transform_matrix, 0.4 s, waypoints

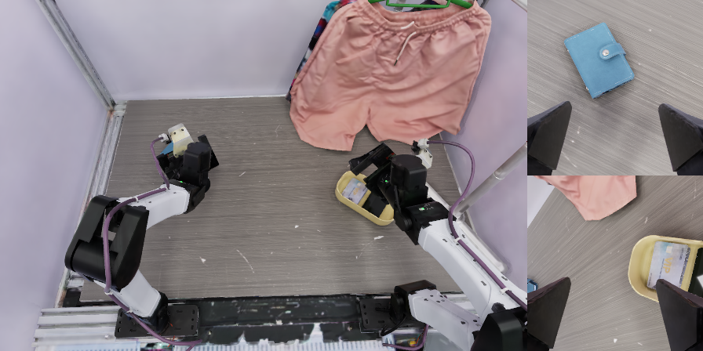R 331 -242 160, 86 1 -51, -36 -71 -61, 90. L 428 245 93, 83 36 -43, 43 -90 8, 90. Camera -94 29 904, 49 0 -87, -3 -100 -1
right matrix: 0.372 -0.355 0.857 0.331 -0.702 -0.712 0.010 -0.242 0.607 -0.605 -0.515 0.160; gripper: 0.090
left matrix: 0.356 0.431 0.829 0.428 0.254 -0.898 0.359 0.245 0.899 0.083 -0.429 0.093; gripper: 0.090

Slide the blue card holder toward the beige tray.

left matrix: 0.273 0.712 0.646 0.451 0.315 -0.701 0.640 0.248 0.909 0.029 -0.416 0.066
